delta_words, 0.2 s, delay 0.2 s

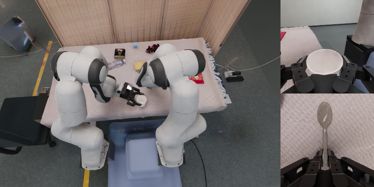R 84 1095 633, -6 100 4, 61 0 79, 9. L 7 1029 484, 93 28 -26, -27 0 -96, 68. Camera 1116, 0 89 46, 100 0 0

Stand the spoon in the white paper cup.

R right 0 close 1 L left 57 up 73 away 18 ccw 7
